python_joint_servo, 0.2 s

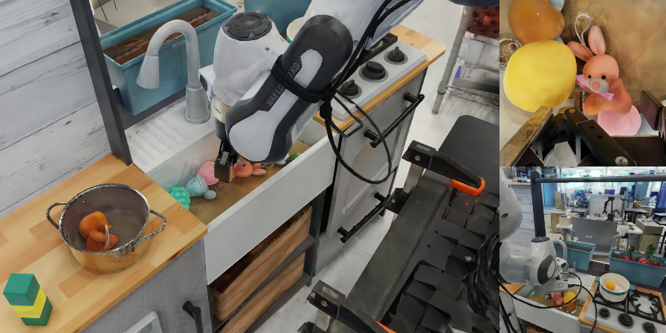R joints -14 83 4 -71 -20 164 -16, 688 -116 93, 18 -8 -98, -35 93 -14, 59. Camera 240 422 823, 41 -55 -72, -80 -60 0
arm.servo_j([-0.246, 1.441, 0.062, -1.234, -0.349, 2.858, -0.287])
arm.gripper.move(0.059)

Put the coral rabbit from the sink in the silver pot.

arm.servo_j([-0.236, 1.449, 0.045, -1.215, -0.353, 2.815, -0.288])
arm.gripper.move(0.058)
